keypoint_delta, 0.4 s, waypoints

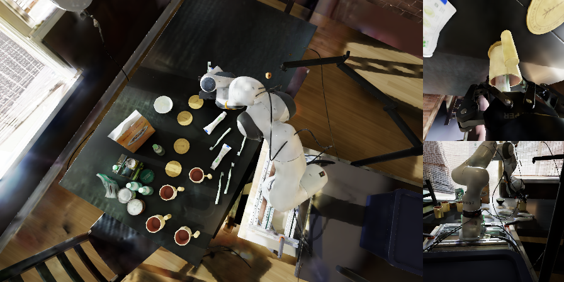R -6 1238 708, 2 82 57, -100 0 4, 81. Camera 1337, 0 97 24, 100 0 0

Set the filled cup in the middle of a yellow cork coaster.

R500502498507499500493499501
